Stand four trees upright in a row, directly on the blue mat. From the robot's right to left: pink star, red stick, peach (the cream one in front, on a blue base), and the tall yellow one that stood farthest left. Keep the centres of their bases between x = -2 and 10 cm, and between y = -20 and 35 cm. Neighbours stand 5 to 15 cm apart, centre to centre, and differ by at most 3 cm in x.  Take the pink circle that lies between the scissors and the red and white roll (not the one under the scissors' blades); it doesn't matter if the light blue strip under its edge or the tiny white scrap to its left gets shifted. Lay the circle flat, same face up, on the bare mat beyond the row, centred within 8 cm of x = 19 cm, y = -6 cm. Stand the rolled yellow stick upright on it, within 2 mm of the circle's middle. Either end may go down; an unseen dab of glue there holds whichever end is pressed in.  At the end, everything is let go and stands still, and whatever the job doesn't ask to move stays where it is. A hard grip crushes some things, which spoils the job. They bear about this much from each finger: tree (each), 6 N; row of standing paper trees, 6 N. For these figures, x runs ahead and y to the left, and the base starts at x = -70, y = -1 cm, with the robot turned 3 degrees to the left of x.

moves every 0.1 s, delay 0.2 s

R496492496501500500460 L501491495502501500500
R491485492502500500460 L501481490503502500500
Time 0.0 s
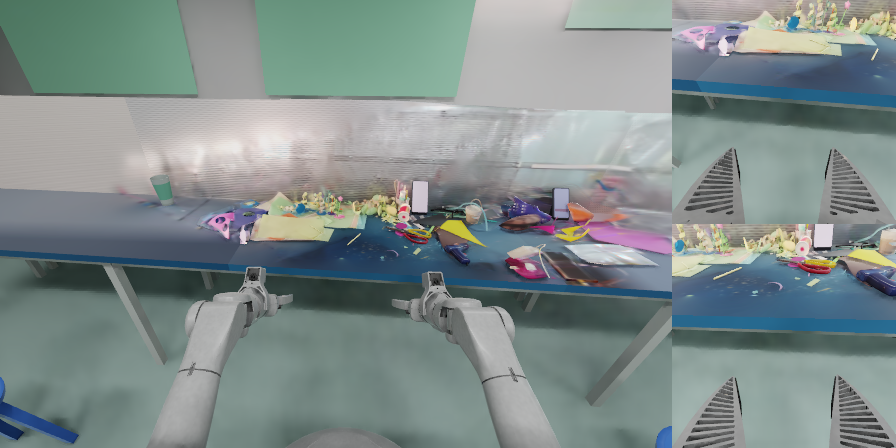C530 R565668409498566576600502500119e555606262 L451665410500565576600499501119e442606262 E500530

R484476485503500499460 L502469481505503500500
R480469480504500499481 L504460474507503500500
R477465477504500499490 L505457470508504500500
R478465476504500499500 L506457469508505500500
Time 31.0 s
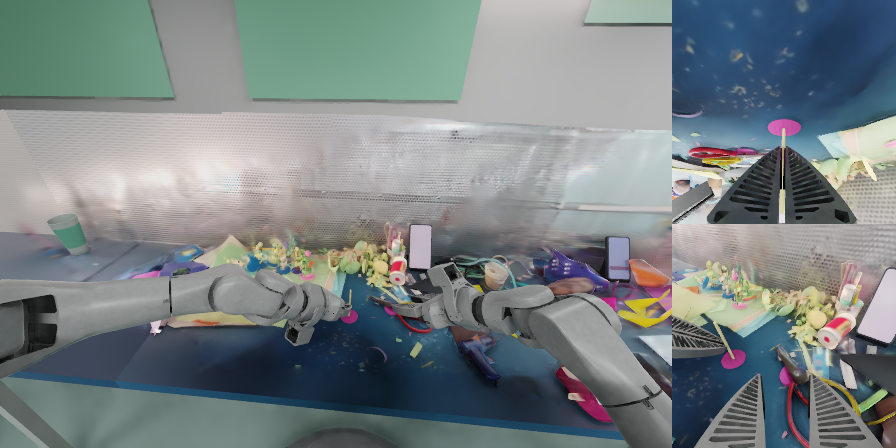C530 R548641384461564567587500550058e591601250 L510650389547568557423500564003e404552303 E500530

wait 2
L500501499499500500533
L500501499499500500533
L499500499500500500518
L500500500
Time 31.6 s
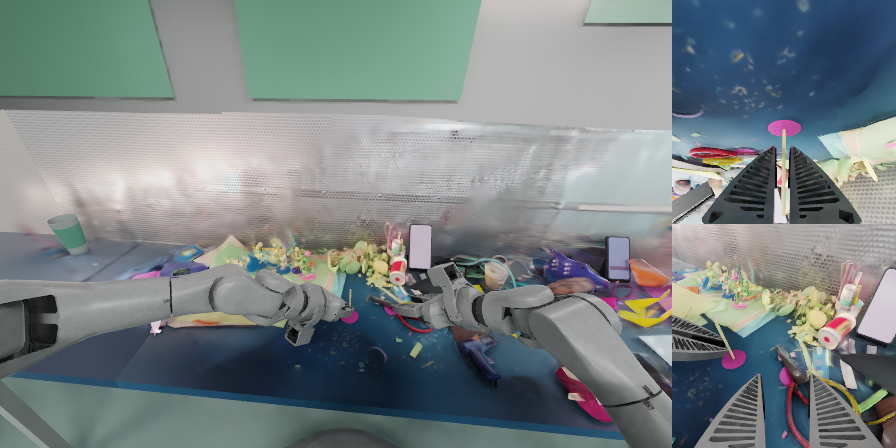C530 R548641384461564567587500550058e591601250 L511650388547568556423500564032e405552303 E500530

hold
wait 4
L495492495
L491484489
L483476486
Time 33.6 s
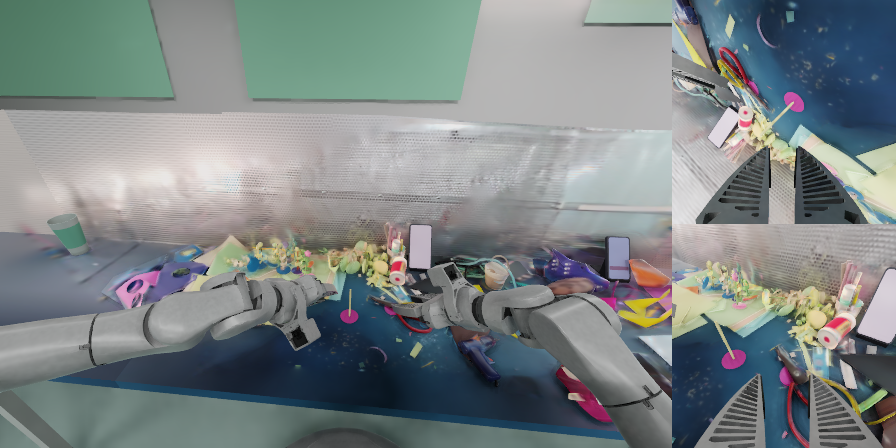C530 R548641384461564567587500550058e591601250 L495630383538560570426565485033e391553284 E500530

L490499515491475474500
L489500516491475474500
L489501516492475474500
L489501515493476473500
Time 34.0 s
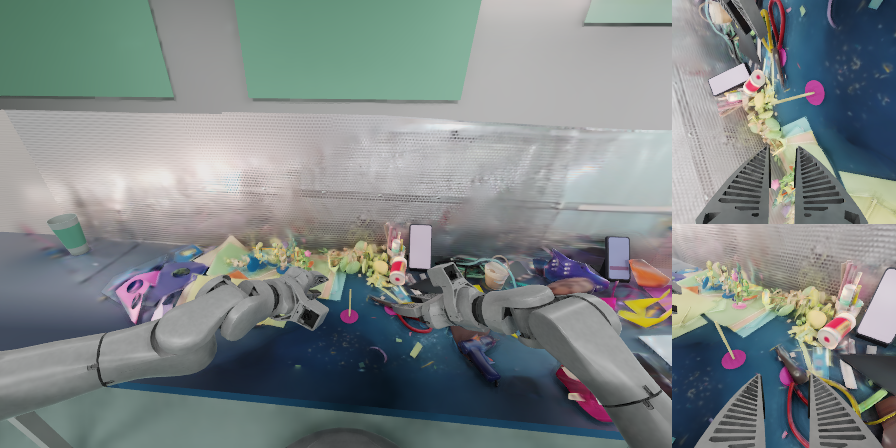C530 R548641384461564567587500550058e591601250 L490628390534555576466583456033e394561281 E500530

L490502514493477472500
L490505513493478472500
L491506513493478471500
L492506512493478471500
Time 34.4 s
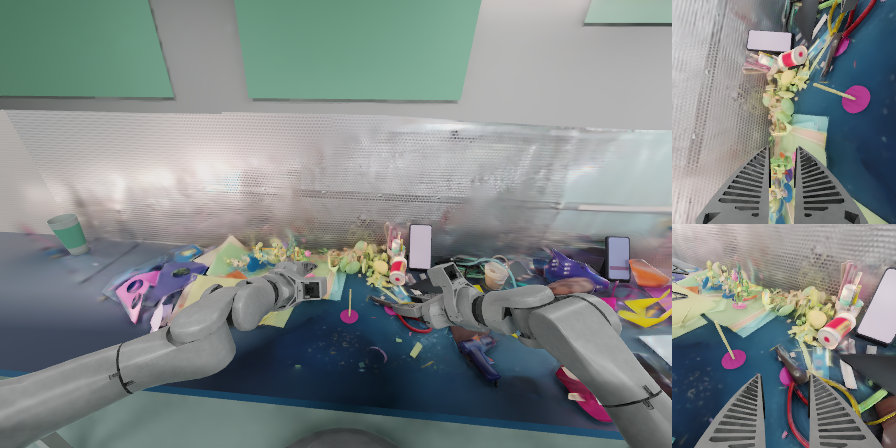C530 R548641384461564567587500550058e591601250 L485625399528549583517582446033e399572277 E500530

L493506511493478470500
L494506512494479469500
L494506512495481468500
L496504513496482467500
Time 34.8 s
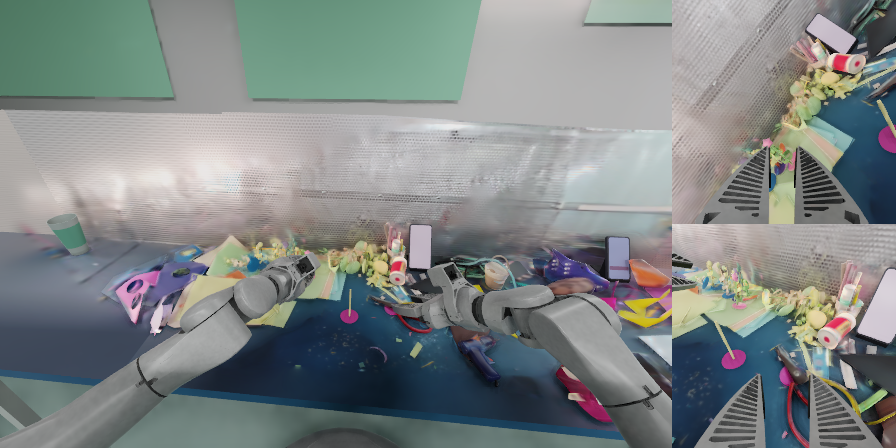C530 R548641384461564567587500550058e591601250 L479625406520544587565561454033e410587269 E500530

L497503514497482467500
L499503514498482469500
L499503513498483470500
L501505516498488478500
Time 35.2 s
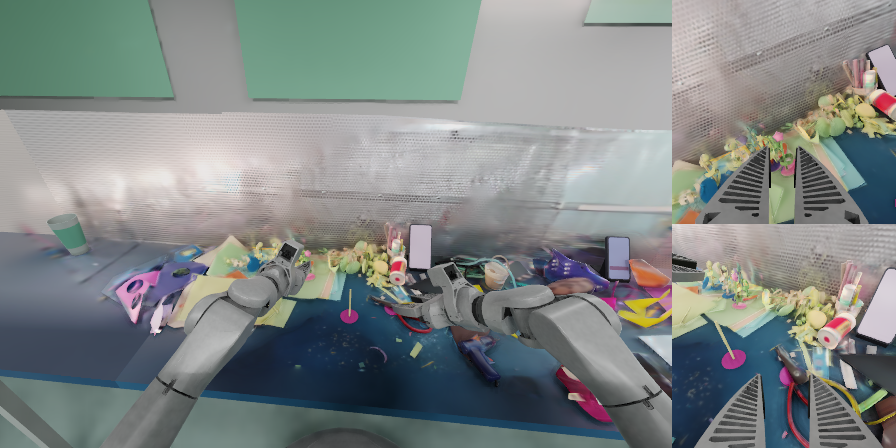C530 R548641384461564567587500550058e591601250 L476625412516540590592528472033e424598262 E500530

L501507519499493486500
L502510525500497493500
L504514529
L504510524
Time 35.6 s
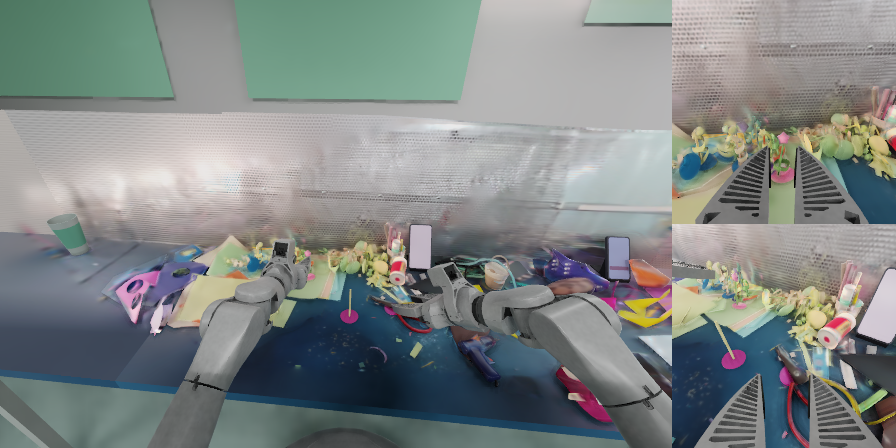C530 R548641384461564567587500550058e591601250 L475630420512538592599501487033e437602262 E500530

L504505517
L503501509
L503498504
L503496502
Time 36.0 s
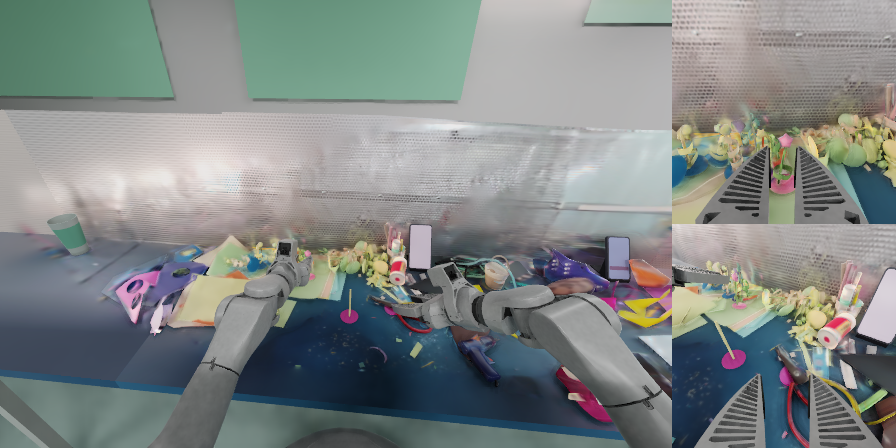C530 R548641384461564567587500550058e591601250 L475634427512538592599500487033e439601267 E500530

L502496502
L502497501
L501498501
hold
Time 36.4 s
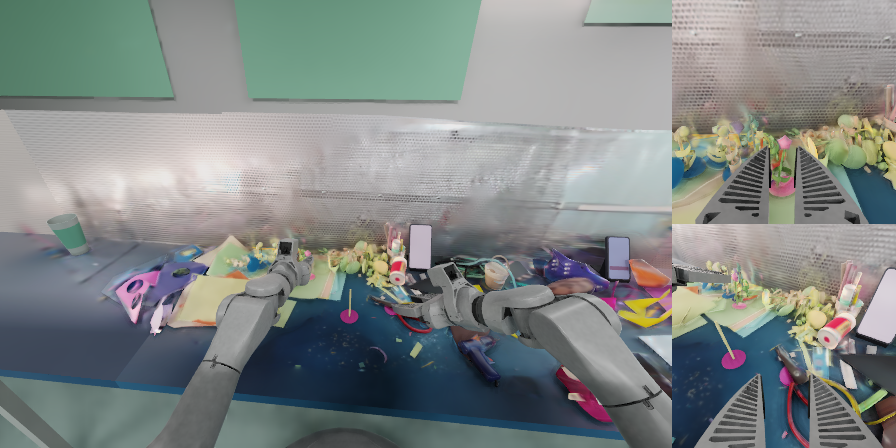C530 R548641384461564567587500550058e591601250 L476634427512538592599500487033e439601269 E500530

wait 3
L501503507
L503505514
L503505517
L502505518
L502503515
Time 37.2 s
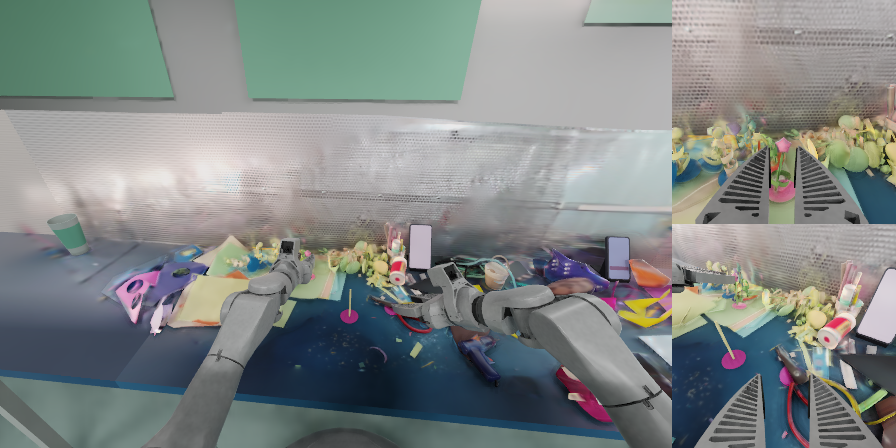C530 R548641384461564567587500550058e591601250 L477636432513538592599500486033e439600272 E500530

L501501511
L501501507
L500501504
L500500502
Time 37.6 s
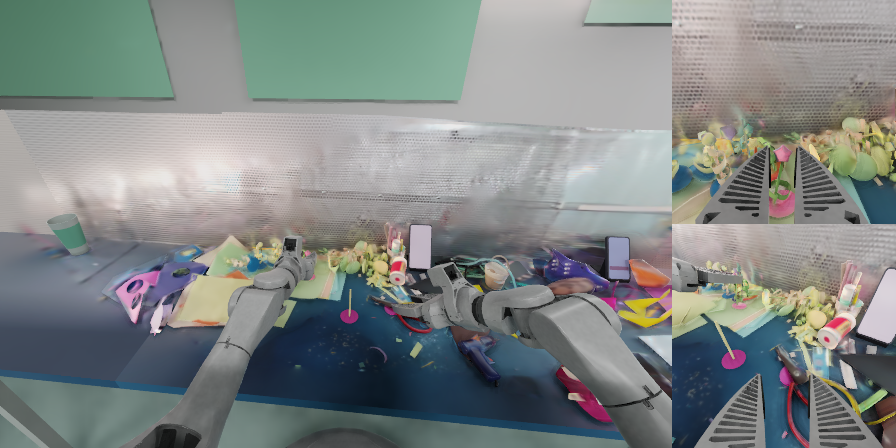C530 R548641384461564567587500550058e591601250 L478637436513538592599500487033e440598276 E500530

hold
hold
hold
L499500500501500500485
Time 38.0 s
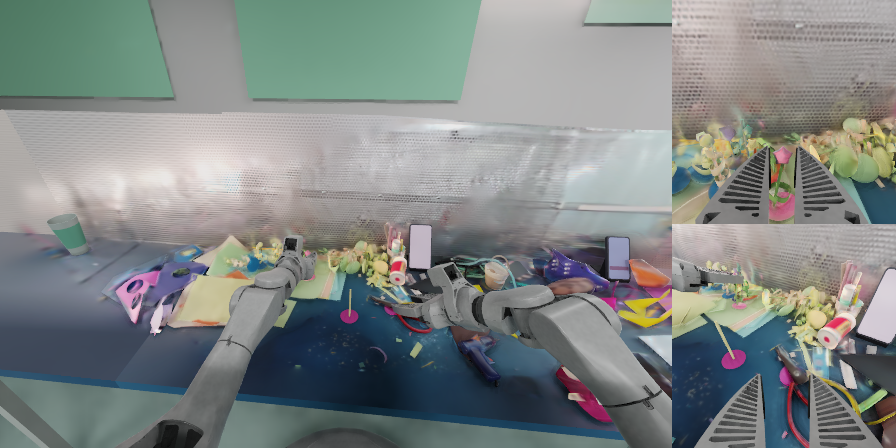C530 R548641384461564567587500550058e591601250 L478637437513538592599500486033e441598277 E500530

L500500500500500500485
L499502499500500500493
L499502499
hold
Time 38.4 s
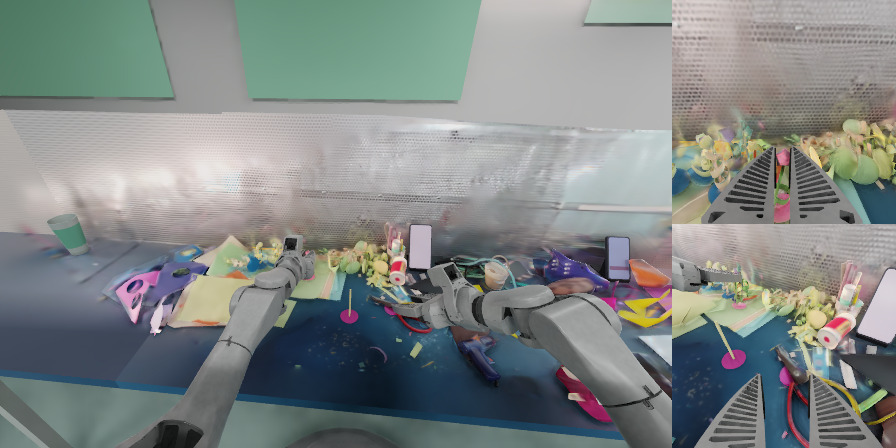C530 R548641384461564567587500550058e591601250 L478637437513537592599500486018e441598277 E500530

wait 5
L499490496
L499481492
L500481479499499500500
L501485467
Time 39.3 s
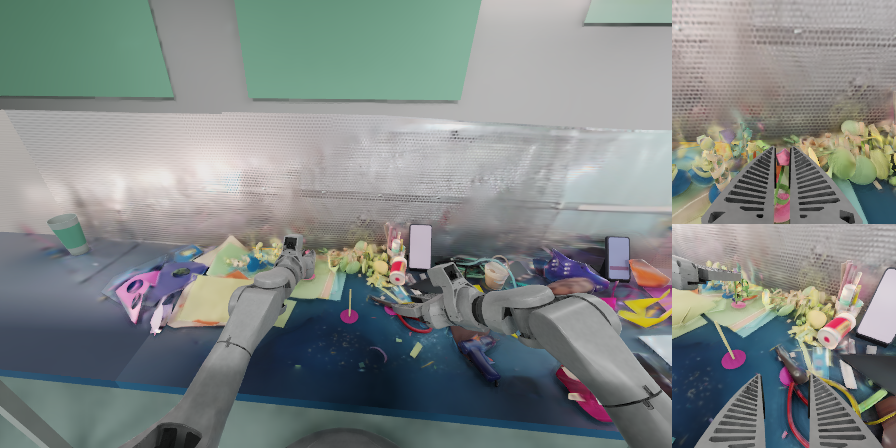C530 R548641384461564567587500550058e591601250 L478633435513537592599500486018e440599274 E500530

L503493453499498500500
L505500445500497500500
L508504439
L507504438498498500500
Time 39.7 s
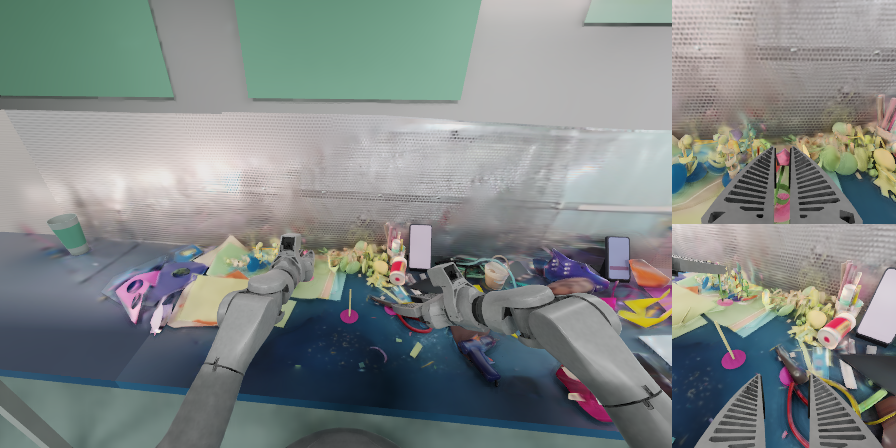C530 R548641384461564567587500550058e591601250 L479628419510536593599500489018e441603261 E500530

L506504439498498500500
L506504439499498500500
L505503439499497500500
L505501439
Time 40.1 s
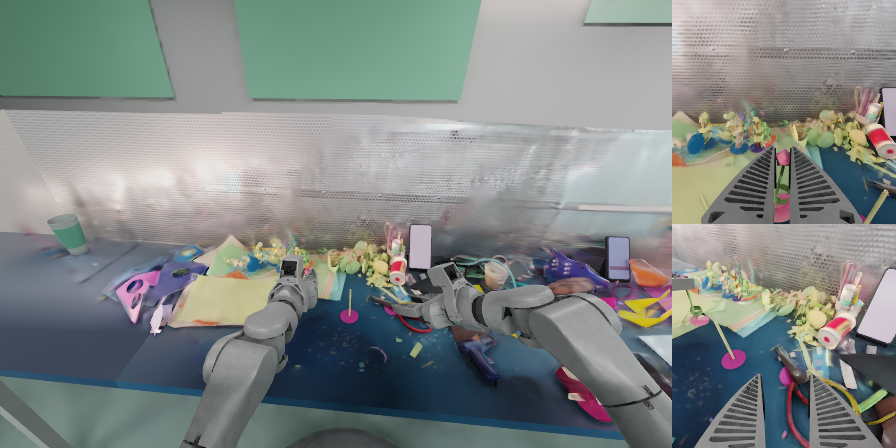C530 R548641384461564567587500550058e591601250 L482628395508537593600500491018e442604239 E500530

L505502441499498500500
L504503443499498500500
L503511455
L502520466499498500500
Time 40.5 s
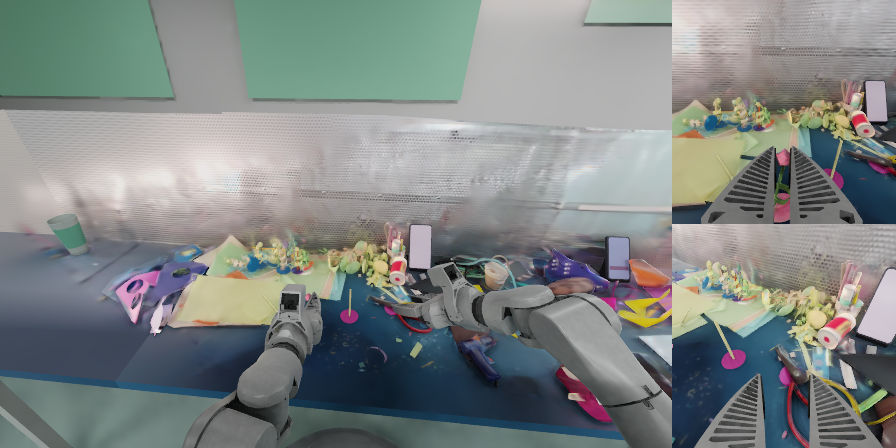C530 R548641384461564567587500550058e591601250 L485627372505537593600500494018e442601219 E500530

L501522479
L500521488
L499515495
L498511497
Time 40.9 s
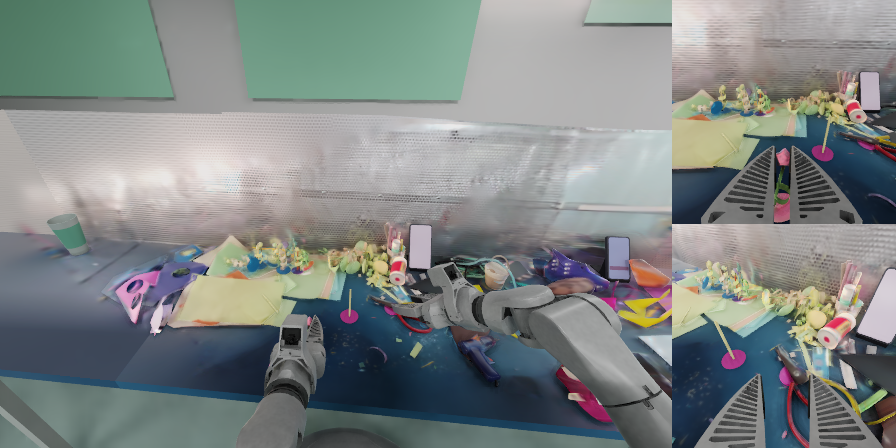C530 R548641384461564567587500550058e591601250 L486635363504538593600500495018e441597210 E500530

L498507498
L499506499
L499503500
hold
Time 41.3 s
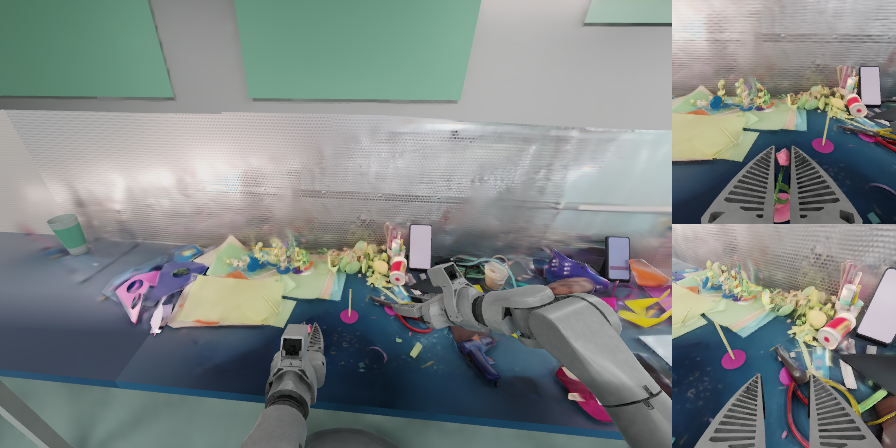C530 R548641384461564567587500550058e591601250 L485638362504538593600500495018e440597209 E500530

hold
hold
hold
hold
hold
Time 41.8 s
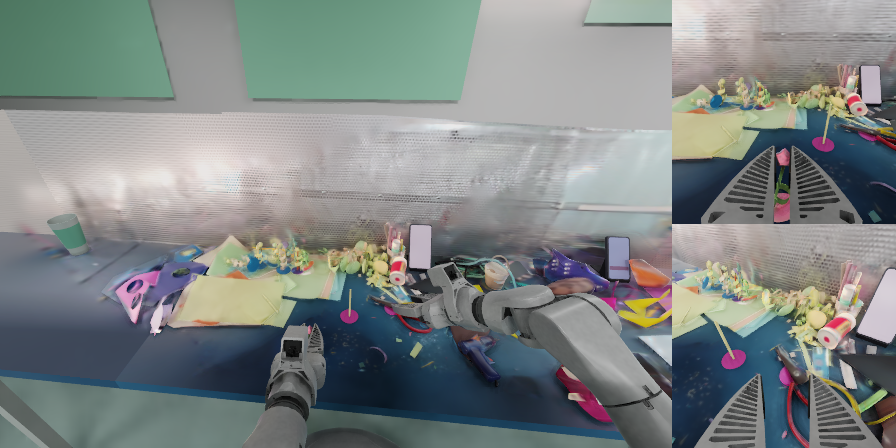C530 R548641384461564567587500550058e591601250 L485639362504538593600501496018e440597209 E500530

hold
L500500500501500500519
L500500500501500500519
L500501499500500500511
hold
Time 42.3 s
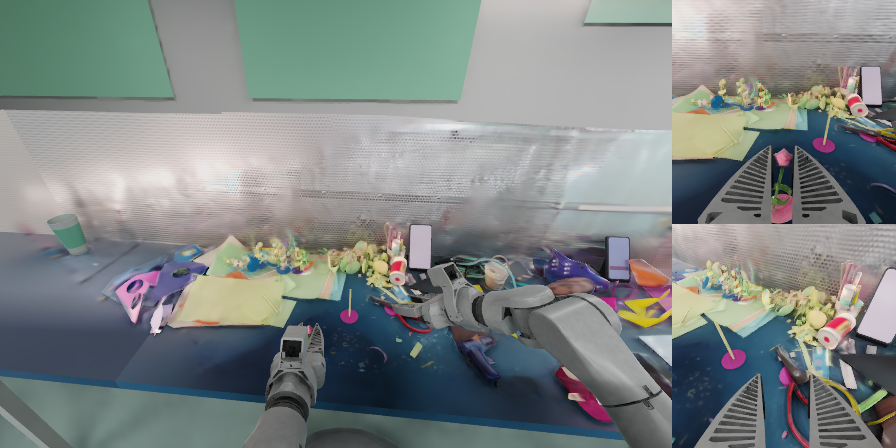C530 R548641384461564567587500550058e591601250 L485639362504537593600500496034e440597209 E500530

hold
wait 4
L500489501
L500478502
L497471509500502500500
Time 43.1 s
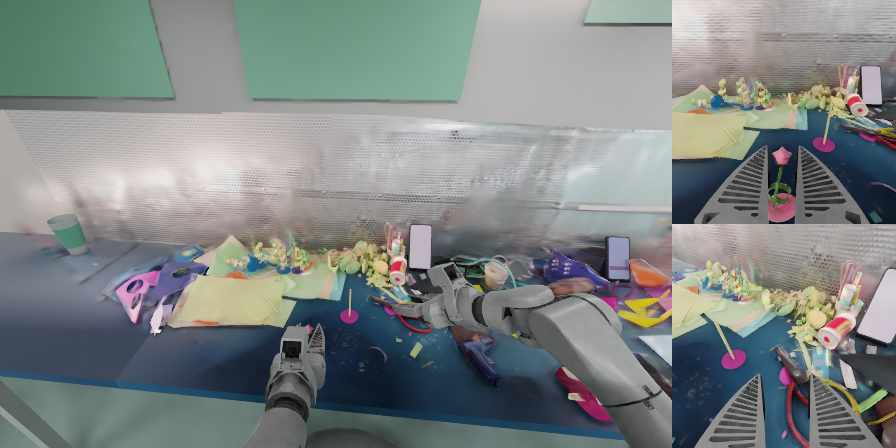C530 R548641384461564567587500550058e591601250 L485637362504537593600500496036e440597209 E500530

L493469515
L485479528500506500500
L479491538500510499500
L474496546501511500500
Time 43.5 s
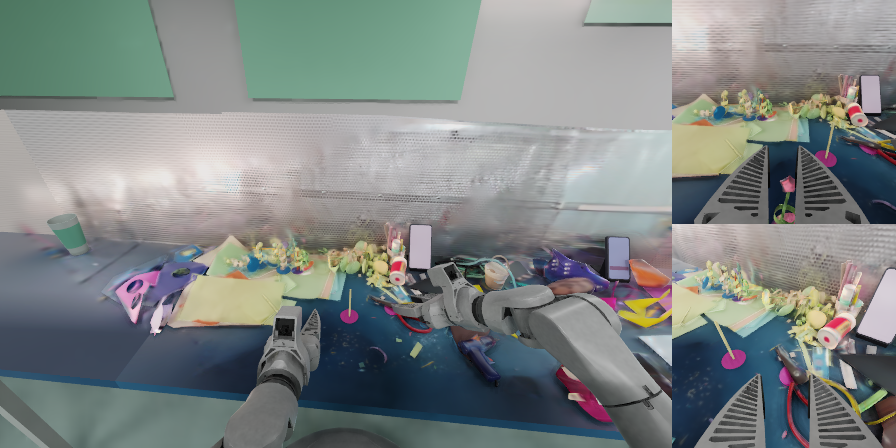C530 R548641384461564567587500550058e591601250 L481628368508538592600500492036e437598214 E500530

L473500550501511501500
L471500552501512501500
L470500553501512501500
L468500553501512501500
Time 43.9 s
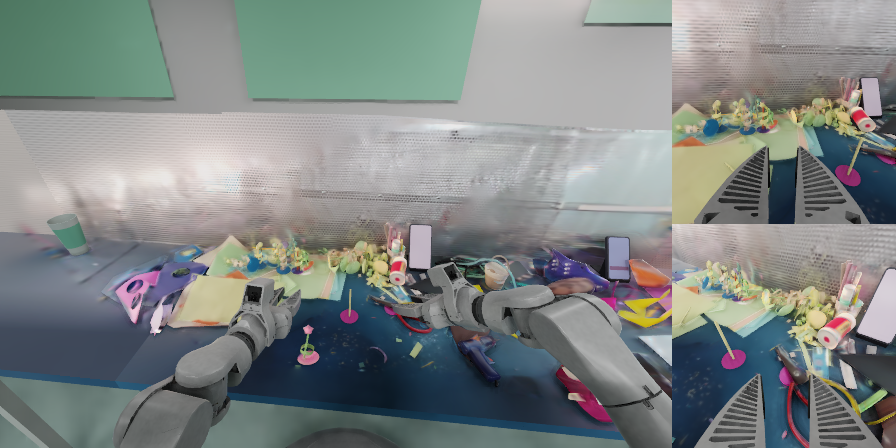C530 R548641384461564567587500550058e591601250 L469629387523538590597499476036e426599229 E500530

L468497554501512501500
L466497554502511501500
L465496555502511500500
L471499555501510500500
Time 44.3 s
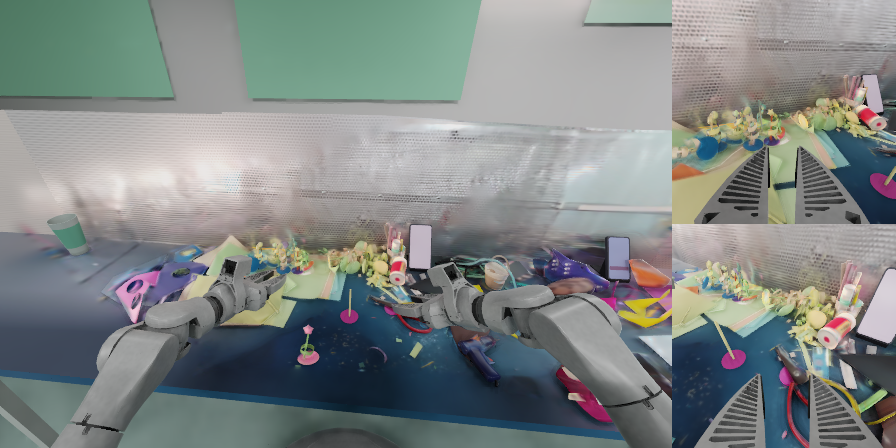C530 R548641384461564567587500550058e591601250 L457631407538538584591499460036e414594251 E500530

L478500555502510501500
L492503547502506501500
L500505541
L509506527
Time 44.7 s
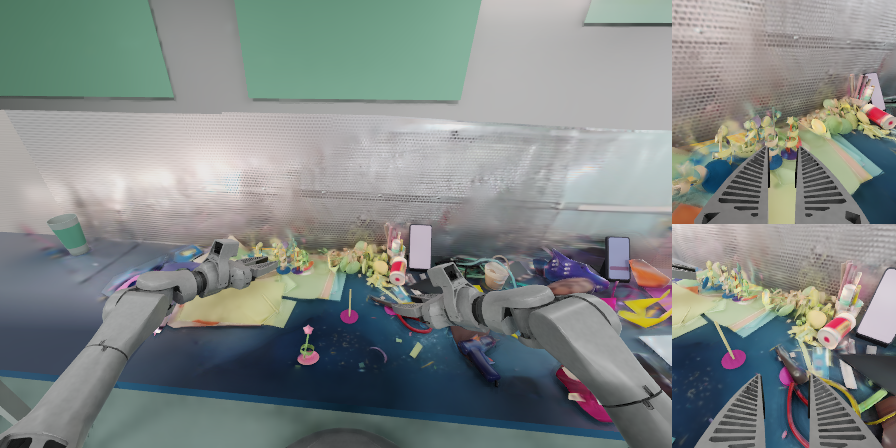C530 R548641384461564567587500550058e591601250 L448635426548538579586499449036e410586272 E500530

L509503518
L506501509
L504499504
L503500501
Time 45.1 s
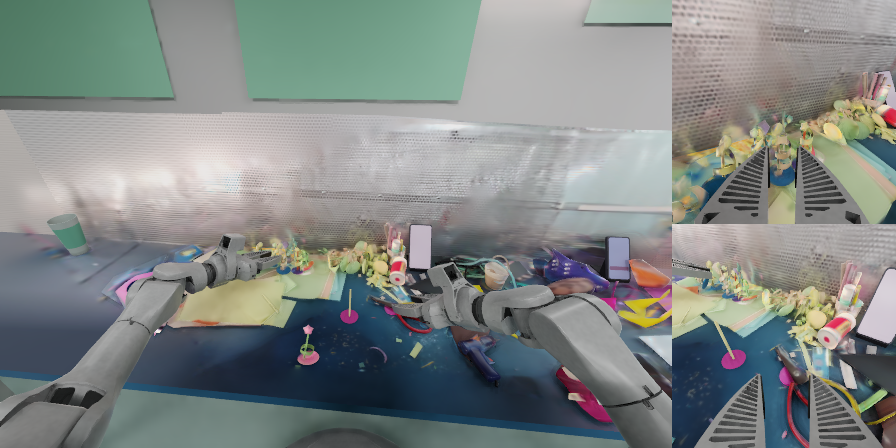C530 R548641384461564567587500550058e591601250 L451637434548537580586499449036e412583282 E500530

L503500500
L502500500
L502500500
L502500500
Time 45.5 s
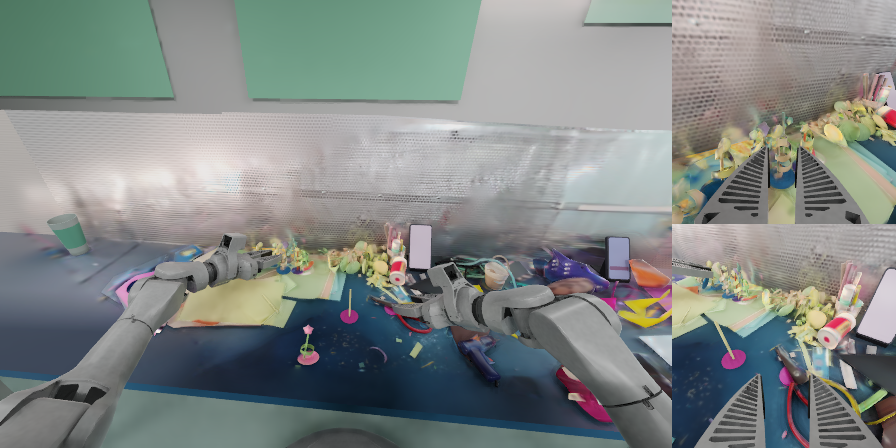C530 R548641384461564567587500550058e591601250 L451637434548537580586499449036e413583283 E500530

hold
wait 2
L504503506
L507506512
L509504516
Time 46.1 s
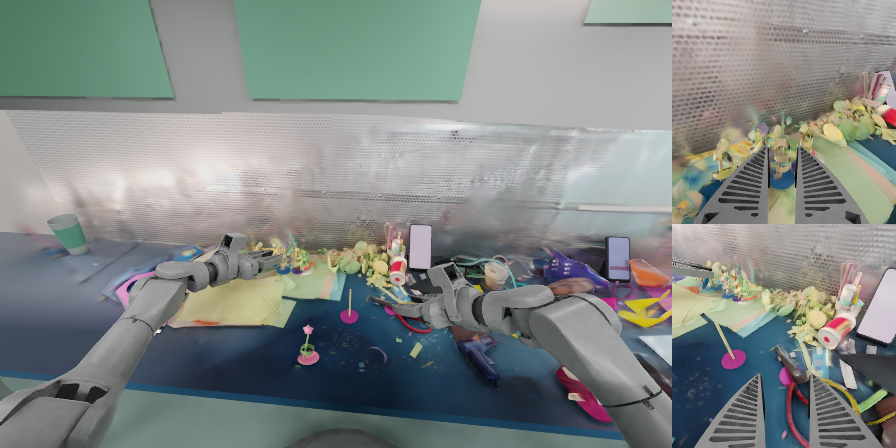C530 R548641384461564567587500550058e591601250 L452638435548537579585500448036e414582285 E500530

L509503517
L506502513
L504500510
L502500507
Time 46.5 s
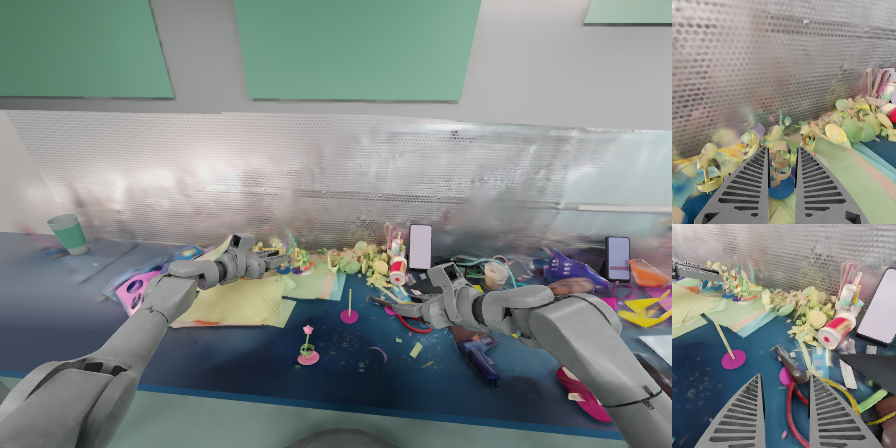C530 R548641384461564567587500550058e591601250 L456640440549537579585500448036e417580291 E500530

L501500505
L500500503
L499500502
hold
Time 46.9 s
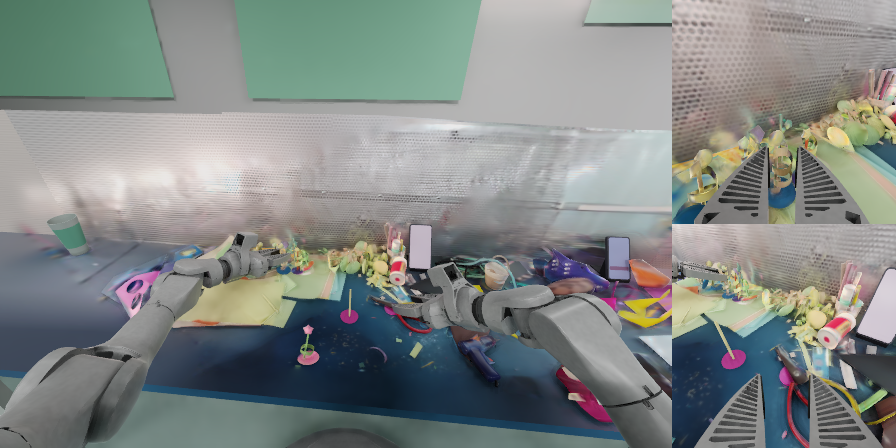C530 R548641384461564567587500550058e591601250 L457641442549537579585500448036e418579293 E500530

hold
hold
hold
L499500500500500500486
L500500500500500500486
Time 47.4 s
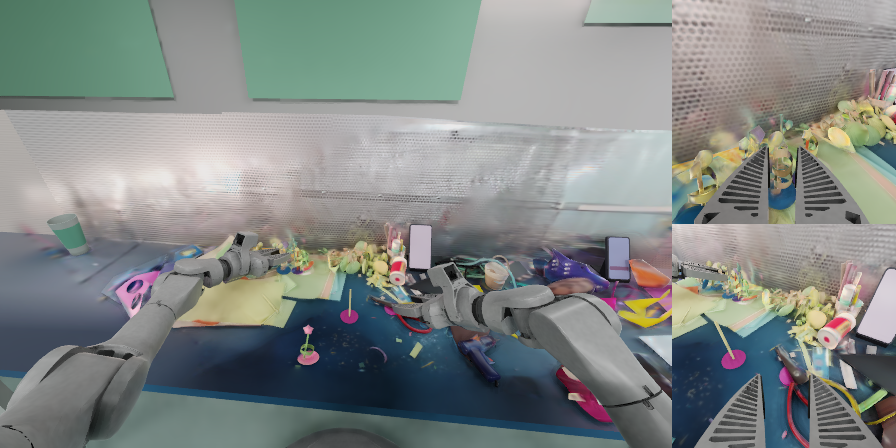C530 R548641384461564567587500550058e591601250 L456641442548537579585500448036e418579294 E500530

L500499500500500500493
hold
hold
hold
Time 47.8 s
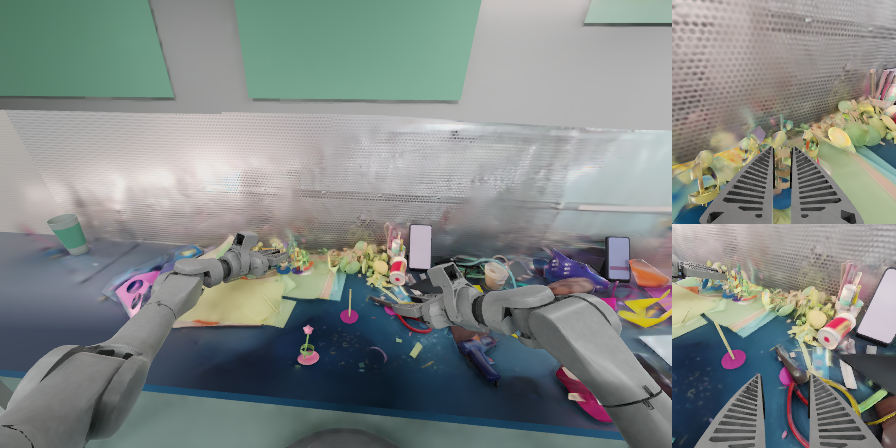C530 R548641384461564567587500550058e591601250 L456640442548537579585500448022e418579293 E500530

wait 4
L498491497
L497480495
L493477486500499500500
L492478477500497500500
L491490460499495500500
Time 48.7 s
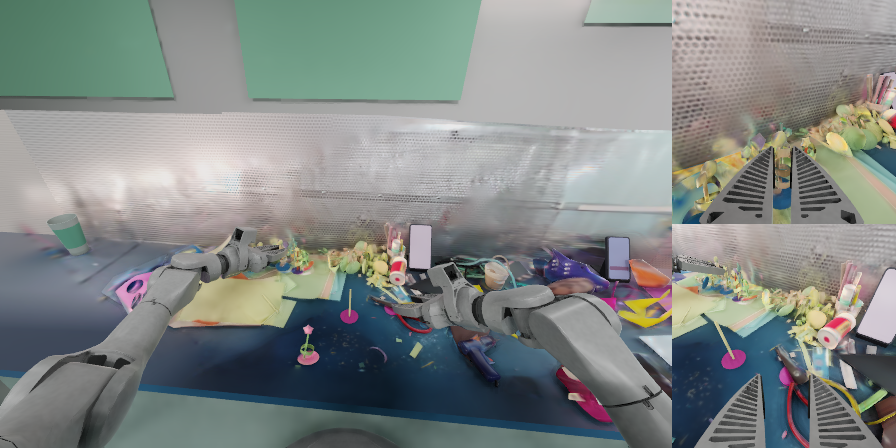C530 R548641384461564567587500550058e591601250 L455633440548537580585501448022e416582287 E500530

L492501448499494499500
L492509440499493499500
L492509437499493500500
L494509436498493499500
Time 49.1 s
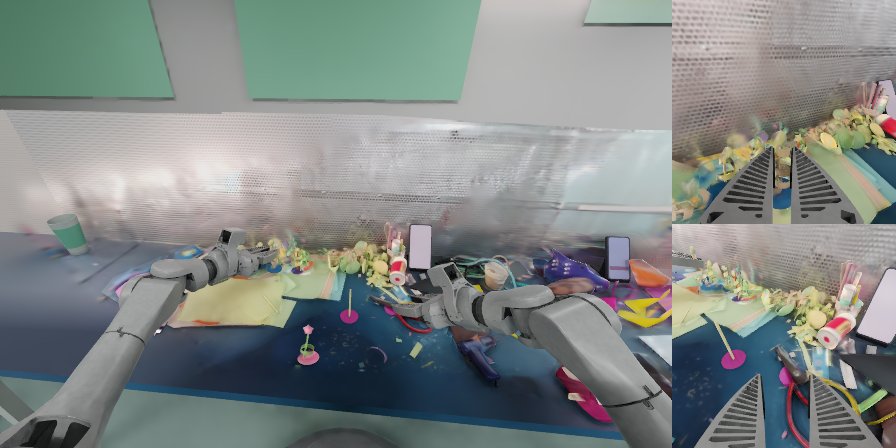C530 R548641384461564567587500550058e591601250 L450629423540536584590501457022e412590266 E500530

L494509436498493499500
L494508436499492499500
L494507437499492499500
L493507437498493498500
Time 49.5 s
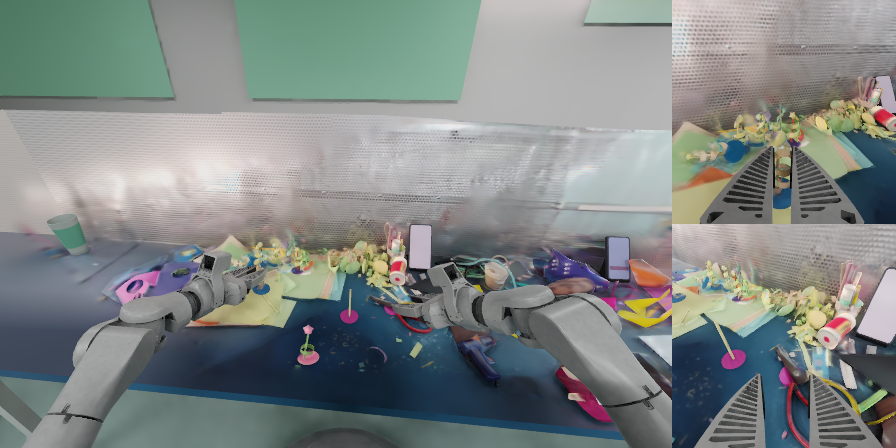C530 R548641384461564567587500550058e591601250 L446629399530536588594502467022e413594239 E500530

L491507437498492499500
L492506439499492499500
L491505441500492499500
L492513453500494499500
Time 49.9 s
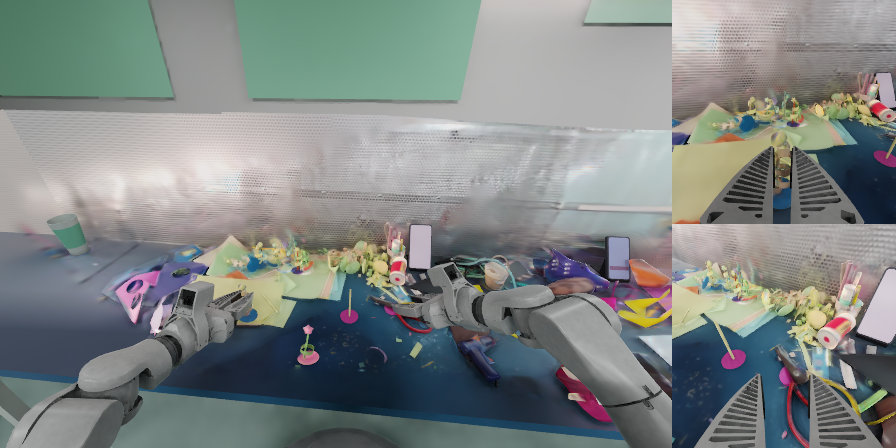C530 R548641384461564567587500550058e591601250 L442630375521537591597501477022e419591214 E500530

L494521463499496500500
L496522478
L499522488
L499516495
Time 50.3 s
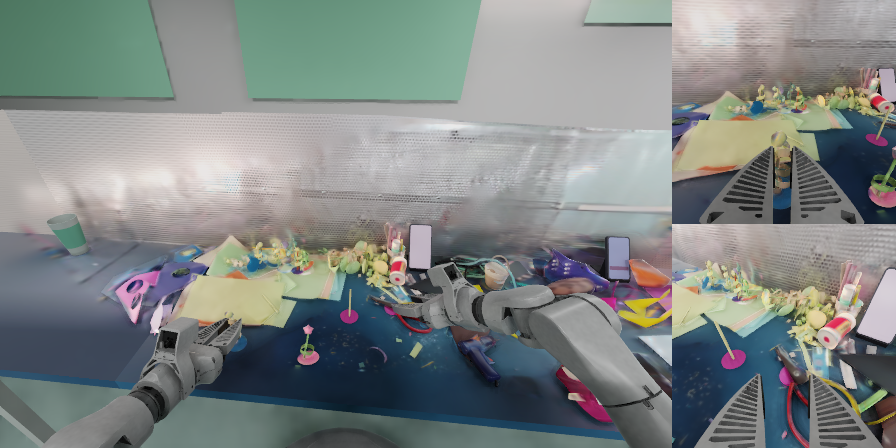C530 R548641384461564567587500550058e591601250 L440637361515537591599500483022e424586199 E500530

L499511497
L500507498
L501505498
L501502499
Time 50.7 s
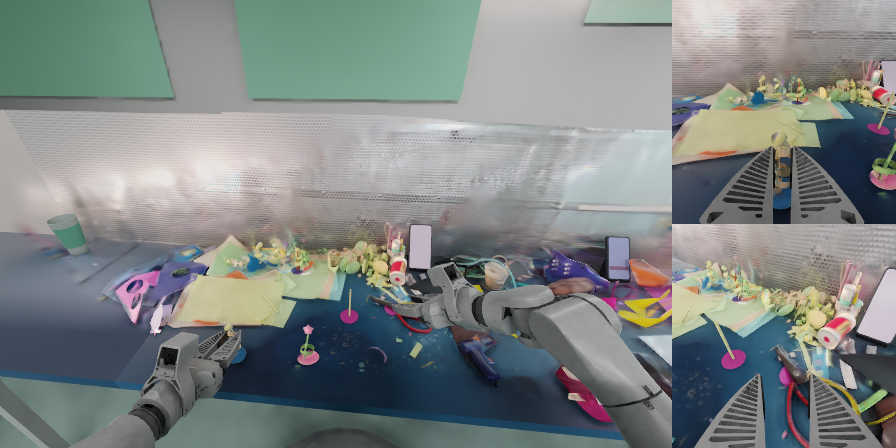C530 R548641384461564567587500550058e591601250 L439641359515538591599501484022e425586198 E500530

hold
hold
hold
L501500499501500499520
L501500499500500499520
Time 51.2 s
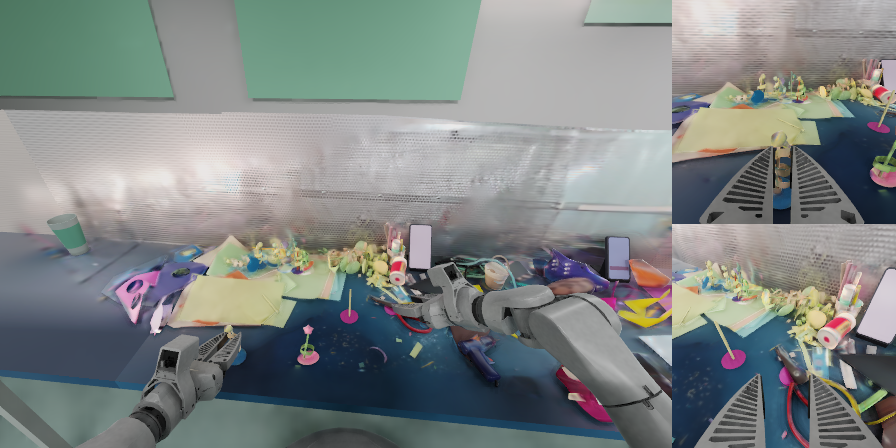C530 R548641384461564567587500550058e591601250 L439642359515538591599501484022e426586198 E500530

L501501500500500500511
hold
hold
hold
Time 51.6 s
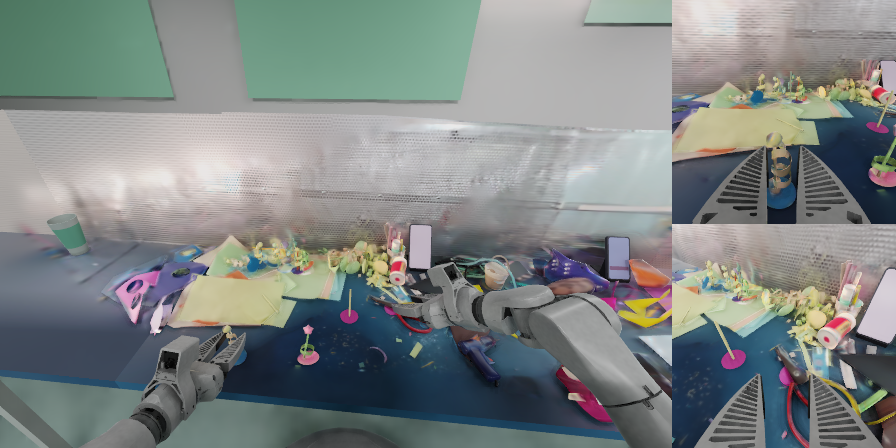C530 R548641384461564567587500550058e591601250 L440643359515537591599500484040e426586198 E500530

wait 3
L499488501
L499478502
L500468504
L503463506
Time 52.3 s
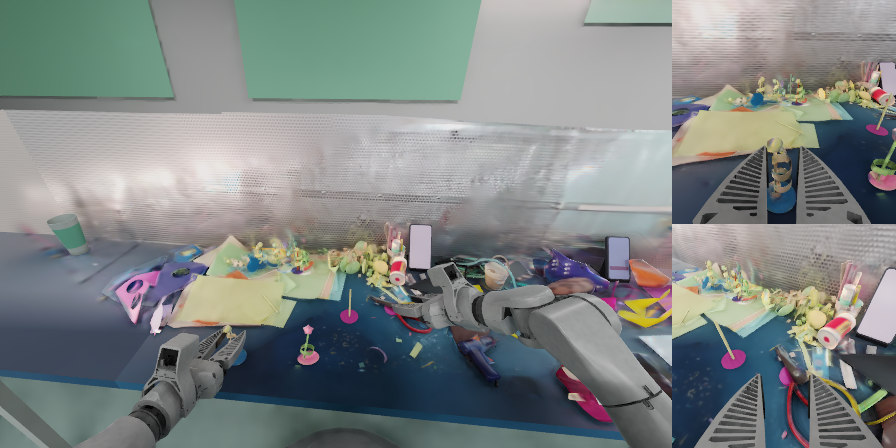C530 R548641384461564567587500550058e591601250 L439638360515537592599501484040e425586198 E500530

L507472519499502499500
L511484531500504499500
L515492546501506500500
L520499554500507499500
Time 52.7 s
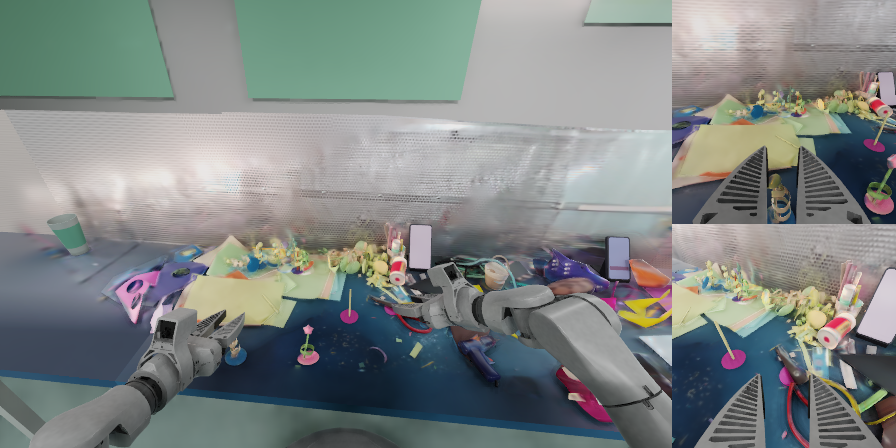C530 R548641384461564567587500550058e591601250 L441628365516538591598501483040e423587202 E500530

L519500559500507499500
L519499560501507500500
L518498560501507500500
L516499560500507500500
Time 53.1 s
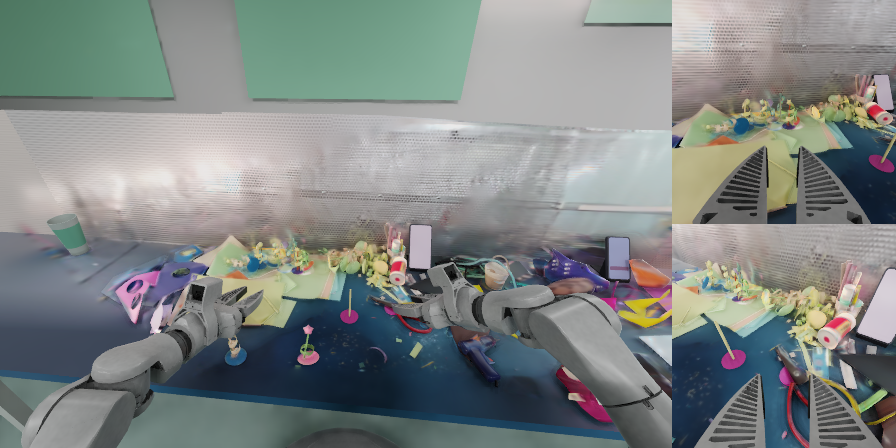C530 R548641384461564567587500550058e591601250 L449629388526537589596500472040e418595228 E500530

L515499560500507500500
L515498561501507500500
L515499559502506500500
L515502557501505501500
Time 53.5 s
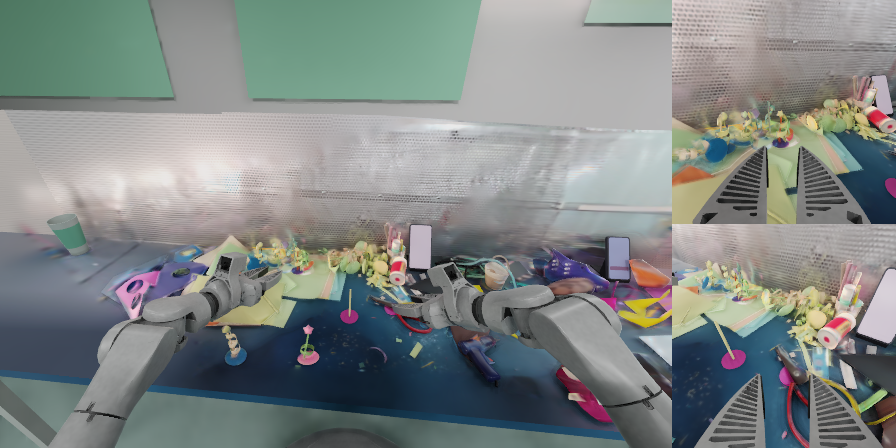C530 R548641384461564567587500550058e591601250 L457632411535538585593499462040e416596253 E500530

L513506547
L512505539
L511506526
L508504517
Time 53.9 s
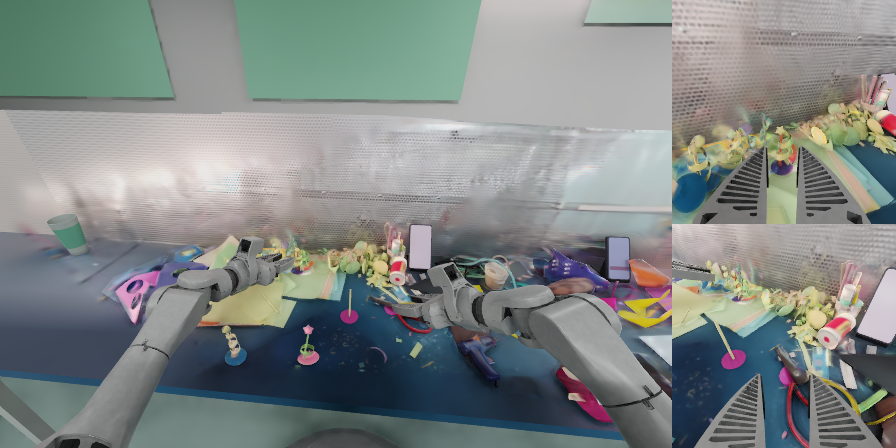C530 R548641384461564567587500550058e591601250 L463636430539538584591500458040e419592272 E500530

L503501509
L501499503
hold
hold
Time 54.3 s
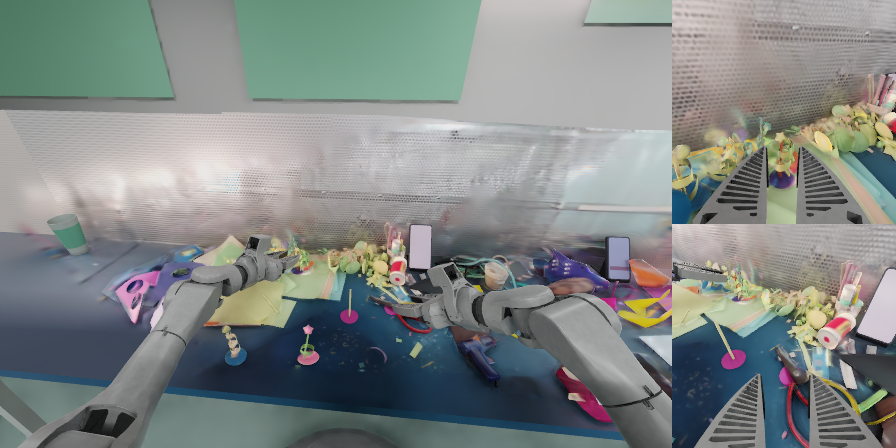C530 R548641384461564567587500550058e591601250 L465637434539538584591500458040e421591279 E500530

hold
L504502507501500499492
L507505513501500499492
L508506516500500500495
L507504517
L506502514
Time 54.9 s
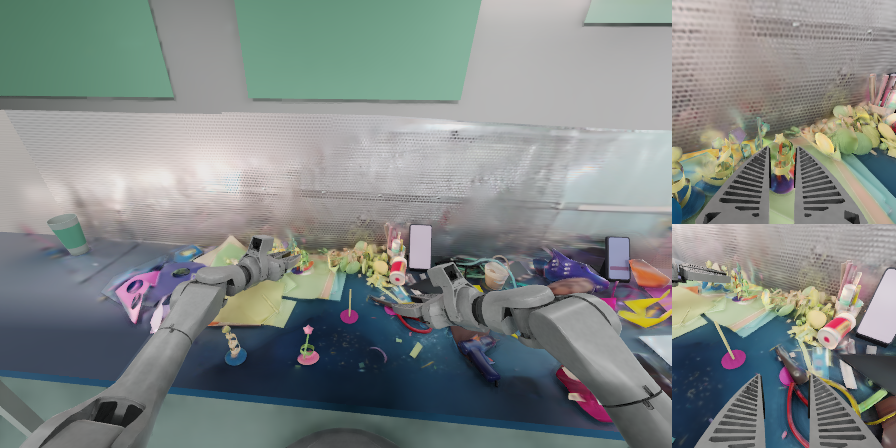C530 R548641384461564567587500550058e591601250 L467640438539537584591500458033e423590282 E500530

L504500511
L503500507
L502500505
L501500502
